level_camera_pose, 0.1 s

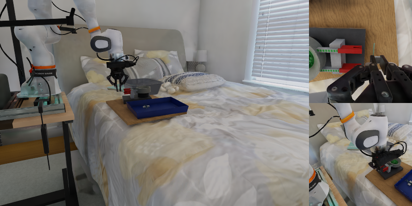R -219 233 1215, 3 100 3, -97 4 -23, 15. Camera 344, 0 25 97, 100 0 0
R445558554503600503403504477015

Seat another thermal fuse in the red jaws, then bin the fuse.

R447558554502600503403502478000
